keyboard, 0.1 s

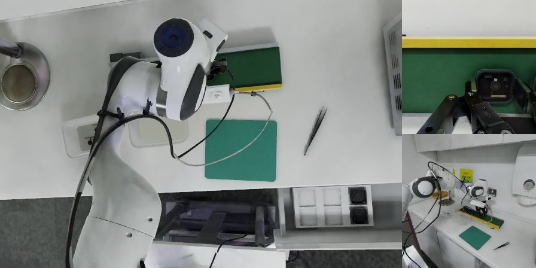R -136 865 155, 1 100 0, -100 1 -8, 50. Camera 917, -17 99 -1, 99 17 0

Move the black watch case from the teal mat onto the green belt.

> z13
